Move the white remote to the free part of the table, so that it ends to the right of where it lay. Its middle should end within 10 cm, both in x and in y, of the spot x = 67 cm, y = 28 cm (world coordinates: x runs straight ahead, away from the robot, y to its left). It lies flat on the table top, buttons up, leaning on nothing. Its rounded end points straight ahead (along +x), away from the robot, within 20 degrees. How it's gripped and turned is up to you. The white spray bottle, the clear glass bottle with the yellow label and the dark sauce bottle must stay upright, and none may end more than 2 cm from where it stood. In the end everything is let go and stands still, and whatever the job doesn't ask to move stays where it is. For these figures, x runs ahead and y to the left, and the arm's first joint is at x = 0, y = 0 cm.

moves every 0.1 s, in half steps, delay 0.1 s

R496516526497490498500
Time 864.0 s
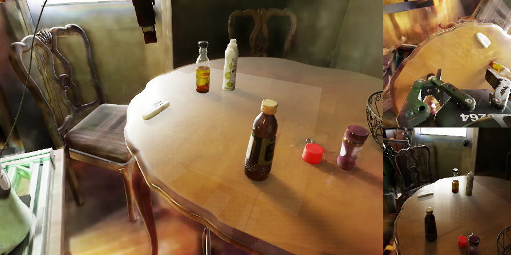C534 R483532378505595529483472594088e373452304

R493530550495480497500
R490546572493474496500
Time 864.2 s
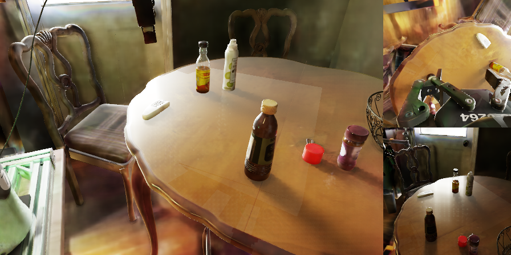C534 R482533379504596529481472594088e374452304

R490554584493474496500
R491558589493474496500
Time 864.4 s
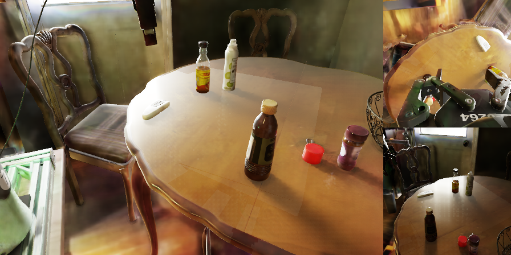C534 R481536384504596527475475593088e377450304

R495546572497480498500
R495544572497480498500
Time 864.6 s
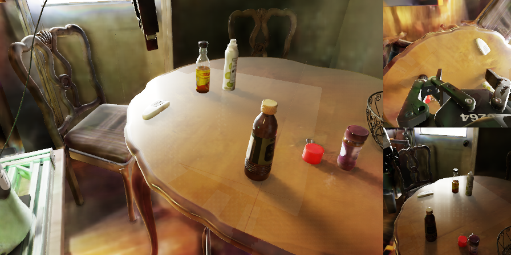C534 R480540389504597525469477592088e382448306

R496542578498480499500
R496542589498478496500
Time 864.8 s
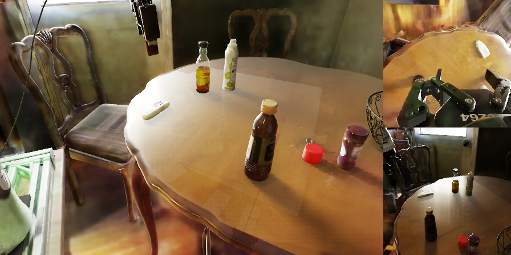C534 R479544393503597523465479591088e386446308

R496534578498482499500
R497538581498480499500
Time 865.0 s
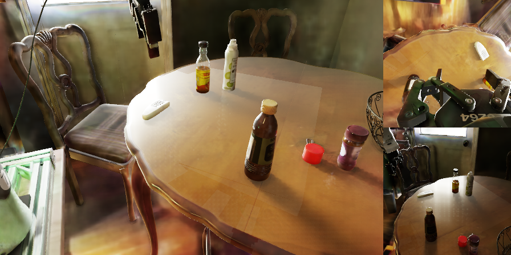C534 R478547399503597522460481590088e389444311

R497542583498480499500
R498546591499478497500
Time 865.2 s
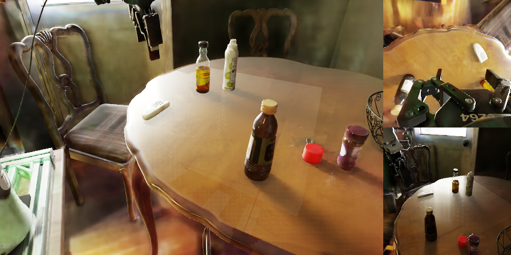C534 R477550403503598521456482588088e394443314

R498540579499482497500
R498542579498482499500
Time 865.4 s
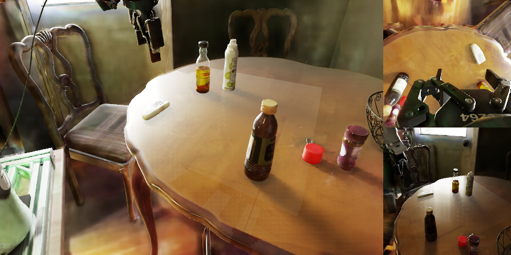C534 R476554409503598521452483586088e398442318

R498544582498480496500
R499550589496478495500
